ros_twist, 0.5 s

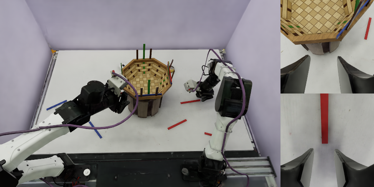R 386 -363 36, -5 31 -95, 99 16 0, 32. L 251 46 253, 63 -66 -41, -72 -69 0, 44. Camera -169 -10 927, 55 -1 -84, -1 -100 1

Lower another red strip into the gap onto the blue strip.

right_twist: {linear: {x: 0.009, y: 0.002, z: -0.024}, angular: {x: -0.01, y: -0.02, z: -0.01}}
right_gripper: {position: 0.032}
left_twist: {linear: {x: 0.000, y: 0.000, z: 0.000}, angular: {x: 0.00, y: 0.00, z: 0.00}}
left_gripper: {position: 0.044}
